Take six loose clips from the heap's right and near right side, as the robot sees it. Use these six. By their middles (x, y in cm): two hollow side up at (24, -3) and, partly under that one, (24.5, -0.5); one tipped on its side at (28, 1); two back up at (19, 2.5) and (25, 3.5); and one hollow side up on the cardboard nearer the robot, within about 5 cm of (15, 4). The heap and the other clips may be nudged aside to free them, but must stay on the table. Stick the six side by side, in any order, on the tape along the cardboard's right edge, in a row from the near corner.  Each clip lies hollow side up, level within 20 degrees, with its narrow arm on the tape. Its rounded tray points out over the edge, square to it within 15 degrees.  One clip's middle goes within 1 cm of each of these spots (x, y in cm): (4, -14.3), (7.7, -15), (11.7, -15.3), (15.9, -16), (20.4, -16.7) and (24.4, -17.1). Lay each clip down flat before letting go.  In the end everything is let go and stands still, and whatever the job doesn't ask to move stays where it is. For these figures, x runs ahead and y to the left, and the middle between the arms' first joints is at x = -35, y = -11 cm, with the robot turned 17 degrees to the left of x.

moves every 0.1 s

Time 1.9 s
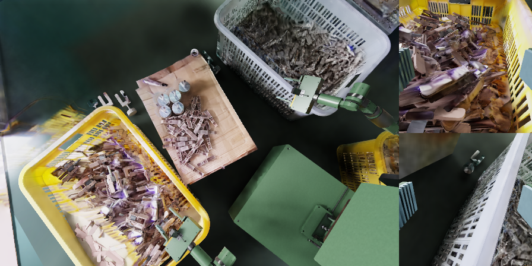C583 R598730338441564549528460587086e718712283 L458727191427536558562499579086e573721097

L502499505498502501500
L503498508496504503500
L510495526490513507500
L516493541483521511500
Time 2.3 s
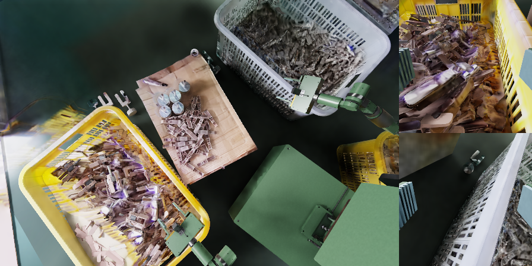C583 R598730338441564549528460587086e718712283 L462726200433538563571511569086e564721096

L520491551480526513500
L522490556479527514500
L522489558478528514500
L522488557478528514500
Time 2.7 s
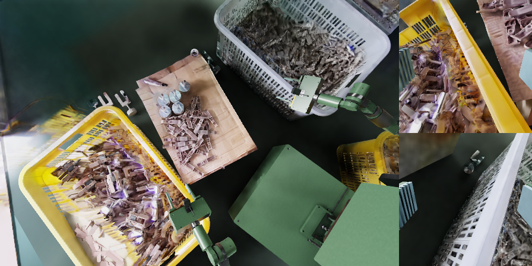C583 R598730338441564549528460587086e718712283 L473723224454549574587541527086e531718098

L520488556479528515460
L521489558479528515460
L520492558479528514460
L520495559479528514474
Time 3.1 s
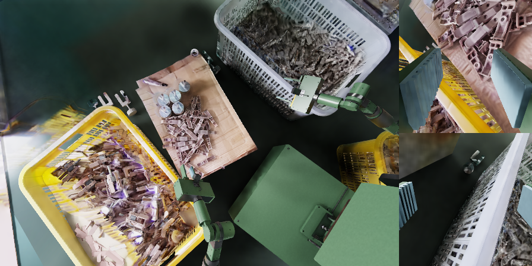C583 R598730338441564549528460587086e718712283 L484722247474566571577558474035e501708121

L520499559480528514486
L521501559480528514495e479471581
L521503559480528514500e496473586
L524504560480528513500
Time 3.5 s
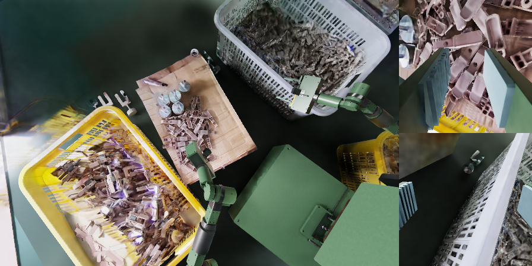C583 R598730338441564549528460587086e718712283 L495725272486582555544555429027e493694155

L523504560479528513500
L522504560479528514500e527459588
L520506557482526513500e543465582
L522510553483523510500
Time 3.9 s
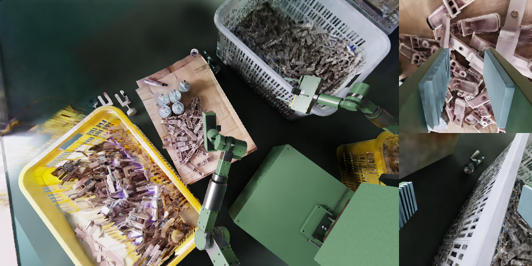C583 R598730338441564549528460587086e718712283 L505731295488594533501533406027e503678188

L511513538489515507500
L503514524495508504500e534489529
L499513512498503502500e526504513
L499510505
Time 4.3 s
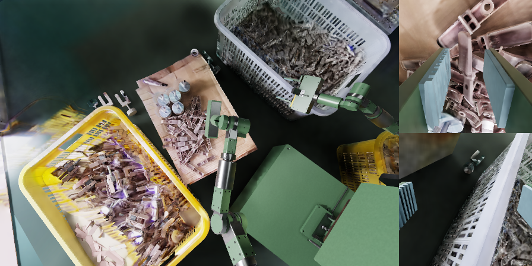C583 R598730338441564549528460587086e718712283 L507736304487595527489525404027e515671201

L497504502
L497501501
L497499501e506505500
L497499500e505505500
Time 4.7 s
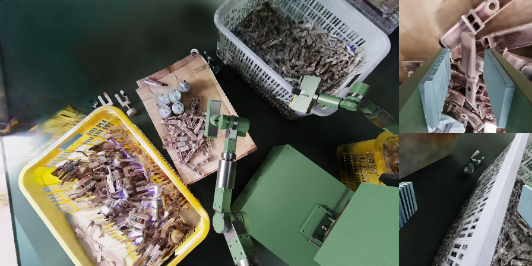C583 R598730338441564549528460587086e718712283 L507737305487595527489526404027e517672202

L498500500
L497500500
L498499500
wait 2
L498504500500501501500
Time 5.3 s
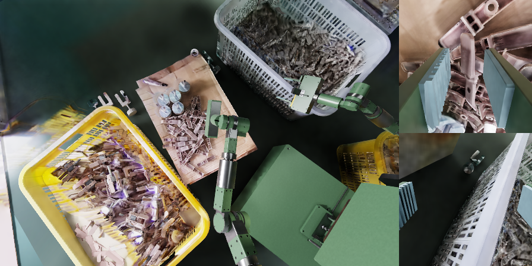C583 R598730338441564549528460587086e718712283 L507737305487595527489526404027e518673202

L496506501500502501500
R497499498502498500500 L496511503
R495498495504497499500 L496515504
R487495487510493497460 L497513503e509503503
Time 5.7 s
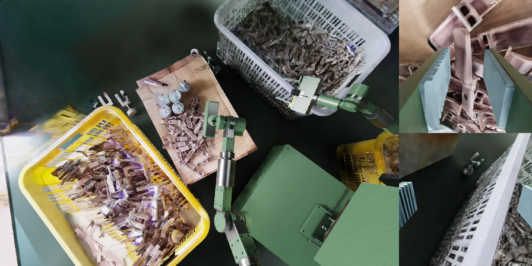C583 R596730337440562550525455586078e717713283 L505742306486595527487525404027e519673202

R480492482515489497460 L499509503e509503502
R476491478516487497463 L501506502
R476490477518486496481 L500503501
R474489477519486496491 L500501500500500501473
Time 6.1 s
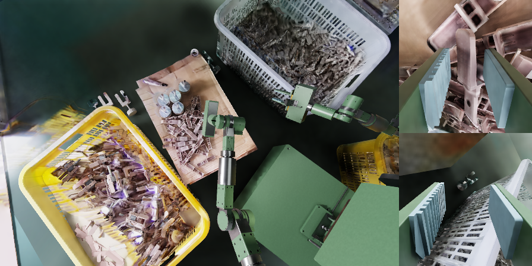C583 R586726328433553552505433574036e714714284 L504744306486595527487526404019e521673203

R474490477518486496500 L500500500500500501473
R474490476518486496500 L499501500500500500489
R475490476518486496500 L500501500500500500492
R475490477518486496500 L500500500500500500492
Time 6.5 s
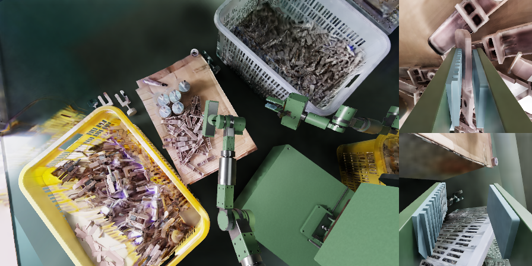C583 R575721318426544550486416553034e708716287 L504744307485595528487526404008e521673203

R475490477518486496500 L500500500500500500492
R475490477518486496500 L500495500
R474489477518485496500 L500491500
R474489477518485496500 L500481500
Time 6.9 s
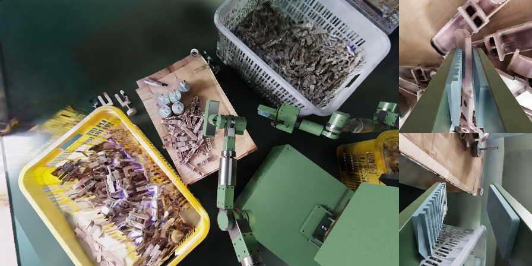C583 R564717307418537544471407524034e701718294 L505741307485595527486526404008e521673203

R475489477518486497500 L500472500
R475490477518486497500 L501472496500496493492
R474490476519486496500 L502476492500492487492
R474490476519486496500 L502479486499488480492
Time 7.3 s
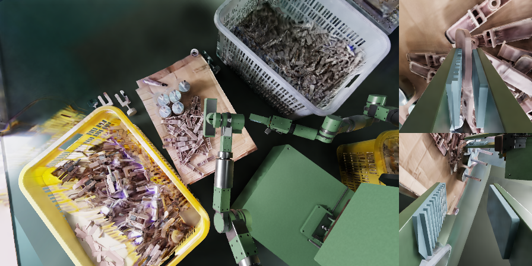C583 R553713298411530535464407490034e691718302 L506731304496596526498526403008e516671202

R475490477518486496500 L503479482499485474492
R475490477518486496500 L503479481499483472492e476497487
R474489477518486496500 L503479481499483472492e475499484
R474489477518486496500 L502478481499484472492
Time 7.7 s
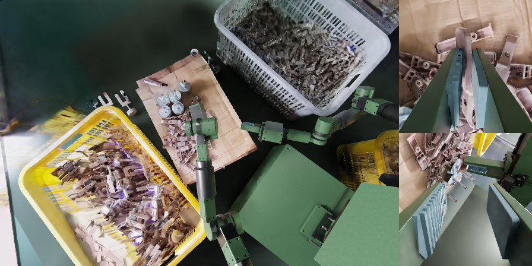C583 R543709288407529524463417458034e677716311 L508722296530592527531517407008e508671197

R474489476518486496500 L503478481499483472492
R475490476518486497500 L503479481499483472493
R474489477518486497500 L504480480499483471493
R473492480516487496500 L503479480499483471493e491523474
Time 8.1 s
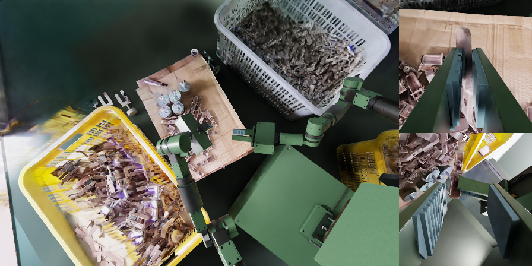C583 R533706279405529513469432433034e663712319 L509713289554576535555499417008e505676191

R472494482514489497500 L504480480499484472493e494526473
R474498489508493499500e475497497 L502481481499485473493
R477502495503497499500e485503490 L503482482499485474493
R486504498 L502488488499490483493
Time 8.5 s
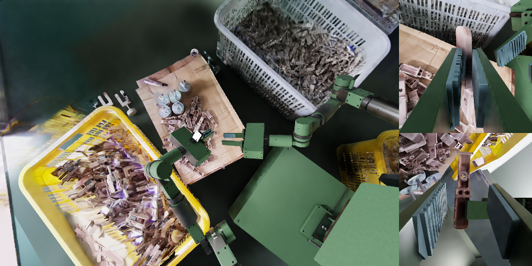C583 R522707274406533508474443422034e651710320 L510704280571549550568470433008e505688180

R492502499 L501495493500495491493
R497501500 L501497497500497496493
Re502503496
Re502503496
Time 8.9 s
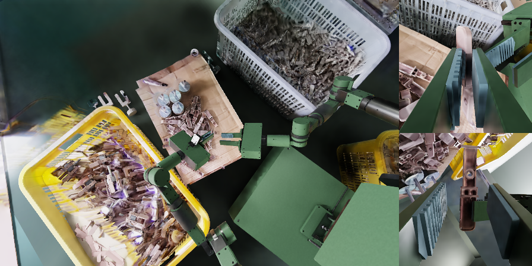C583 R521706274406533507474444422034e650710319 L510703279572546552569466436008e506691178

hold
hold
hold
R496500499500503499500
R492499499499506497500
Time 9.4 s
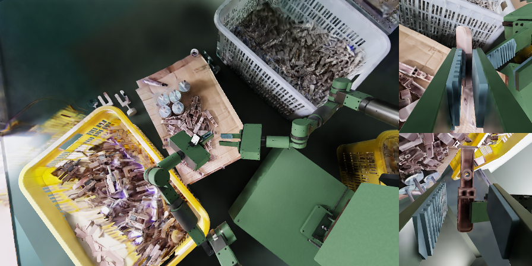C583 R520706273406534510472444422034e648711316 L510703279572546552569466436008e506691178

R485501499499506497500
R478504500499506497500
R481505500499504498500e485504482
R487503500e494503489
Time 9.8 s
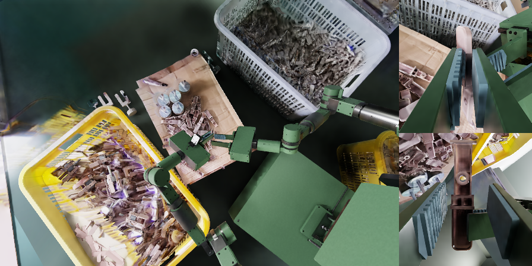C583 R512708273409537516464443426034e640712309 L510703279572546552569466436008e506691178

R492504501 Le495498497
R494503501 Le494498497
R497501500
R498500500
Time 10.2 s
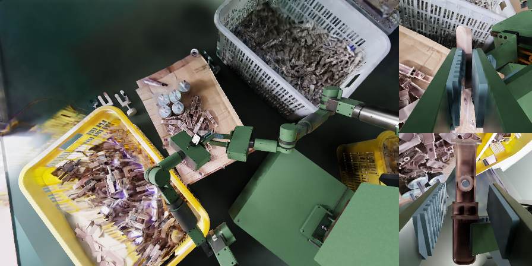C583 R510709274409538516464444426034e640712309 L511703279572546552568466435008e506691177

R499500500500500501466
R500500500500500501466
R500500500500500500481
R500500500500500500482
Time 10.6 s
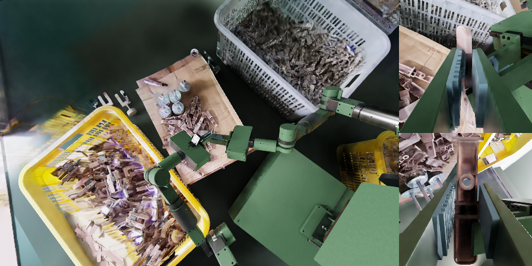C583 R510709275409537516464443426019e640713308 L510703279572545552568466435008e506691177

R500500500500500500482
hold
L500500500500500500515
Re502503495 L499500500500500500515
Re502503495 L499500500500500500507e495498497
L499499499
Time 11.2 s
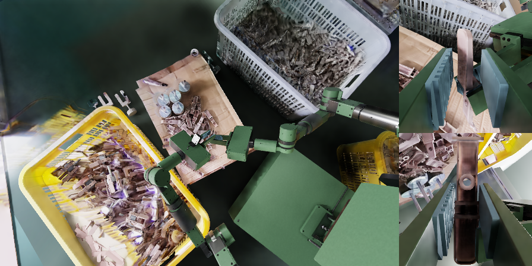C583 R510709275409537516464444426019e640713307 L510703279572545552568466435022e504691176

L490494493
L482489487
R501500501499501500490 L478487485500501501500
R502501501498501499490 L479487485
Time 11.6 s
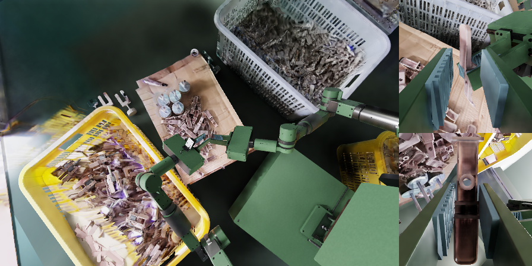C583 R510709275409537516464443426019e640713307 L505700275572546552568466435022e501689175

R511506501491508496490 L490499494499506509500
R520510503484515494490 L500511502498512516500
R528515501477520491490 L509519508496518524506
R533517503473523489490 L512525511495521529506
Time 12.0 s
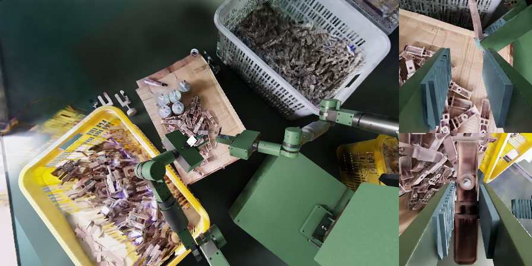C583 R519714276418552525443432455019e641718294 L504705275566567536561482423027e496680180

R535517502472524489490 L514527513495522531500
R535517503473525489490 L513528512495522531500
R534517502473525489490 L513527513495523531500
R534517502472525489490 L513527513495523531500
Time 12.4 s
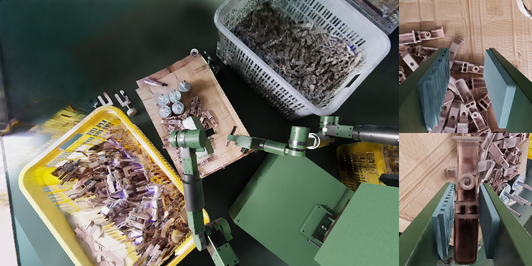C583 R534721277438574526425434509019e640721276 L510717279536593512536498407027e501670192

R535517502472524489490 L513526513495522530500
R535517502472524489490 L512527513495522530500
R535518502472525489490 L510529512496520528500
R535518501472525489490 L509531511496518524500
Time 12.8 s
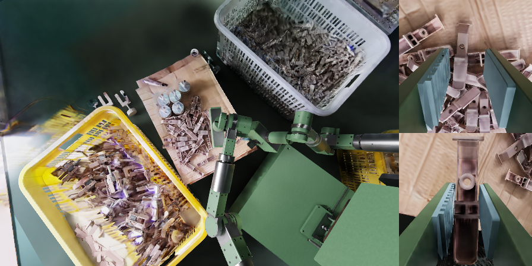C583 R549728279458590511430460559019e639720264 L515728285496600501505501400027e511667201

R534518501473524489490 L504530506497511514500
R533518501473523489490e500498488 L500527502499505507500e523519502
R526521501479518492490e506501495 L497520500500502503500e519521498
R519524502486513494490 L501515499
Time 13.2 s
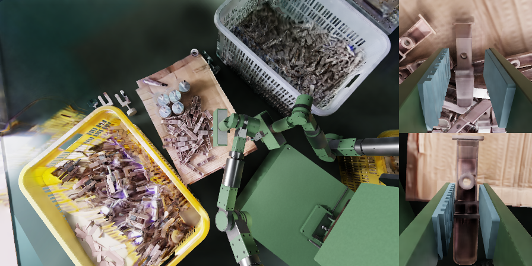C583 R561736279470595489449494586019e640719258 L514738286485599500497500400027e520672203

R511523500493507496490 L500507500
R504520500497502499490 L499503499
R501513500 Le507505500
R501507500e506503507 Le509505501
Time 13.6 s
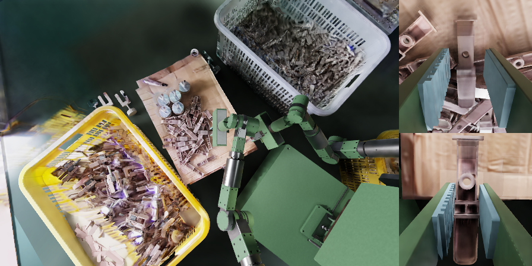C583 R563743279472595485452500588019e644720256 L514739286485599501497500400027e521674203

R501503500e504502507
hold
hold
hold
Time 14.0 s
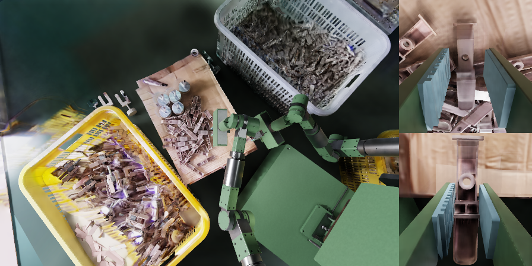C583 R563744279472595485452500588019e645721258 L514739286485599501497500400027e522674203

hold
R500501500
R500502499
R500502499
R499503500
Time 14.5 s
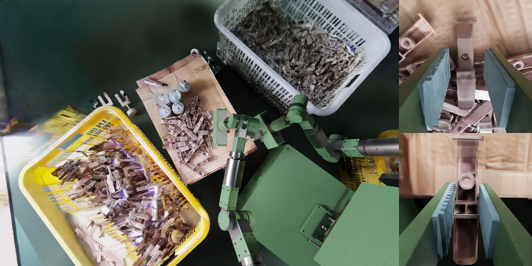C583 R563744279472595485453500588019e645721258 L514739286485599501497500400027e522674203

R499503500
R499503500
R499503500e503502506
R500502500e503502507
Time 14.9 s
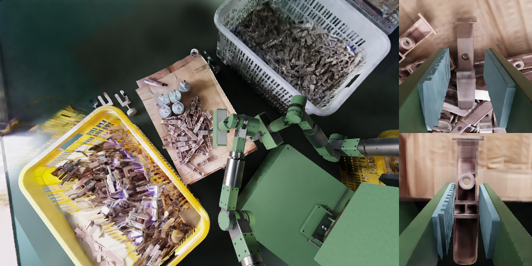C583 R563746279472595485452500588019e646721258 L514739286485599501497500400027e522674203

R500503500
R500503500
R500503500
R500503500
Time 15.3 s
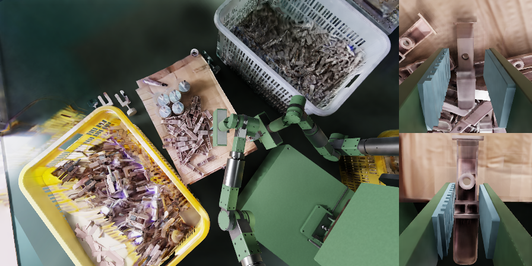C583 R562746279472595485453499588019e646721259 L514739286485599501497500400028e522674203

R500503500
R500504500
R500500500
R500500500
